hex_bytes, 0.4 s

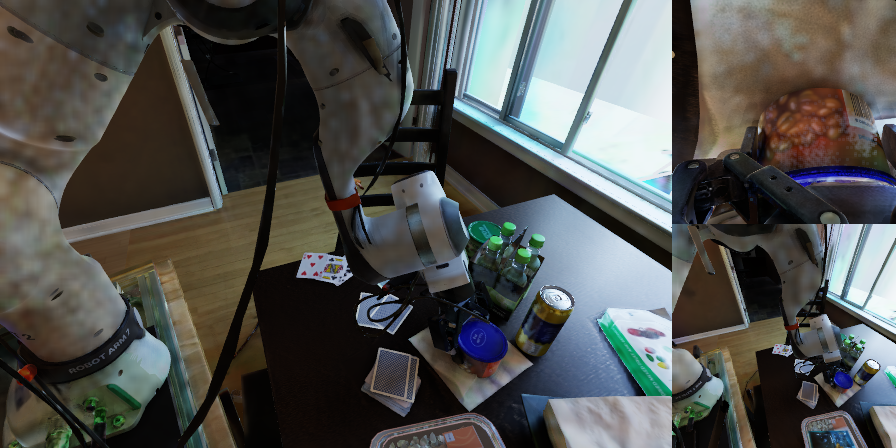R 238 597 361, 35 84 -42, 76 0 65, 88. Camera 624, -2 63 78, 100 3 0

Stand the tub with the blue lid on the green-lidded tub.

7F77F8809800800800010
